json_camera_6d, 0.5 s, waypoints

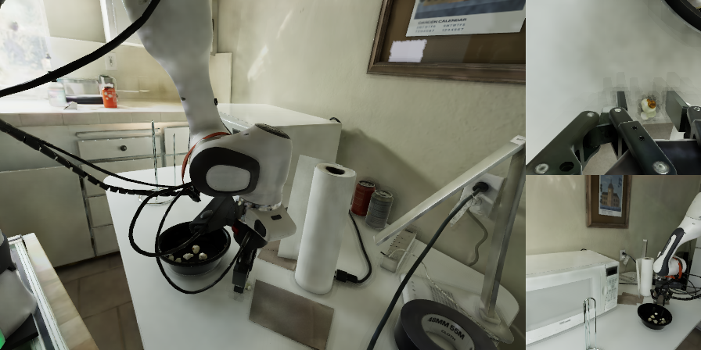R -47 235 573, -19 91 36, 18 -33 93, 43. Camera 453, 8 -93 -36
{"arm": {"position": [-0.047, 0.235, 0.573], "rotation": [-0.965, -0.241, 0.101, 0.180, -0.332, 0.926], "gripper": 0.043}}

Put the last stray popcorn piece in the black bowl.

{"arm": {"position": [-0.038, 0.243, 0.581], "rotation": [-0.970, -0.222, 0.099, 0.173, -0.345, 0.923], "gripper": 0.003}}
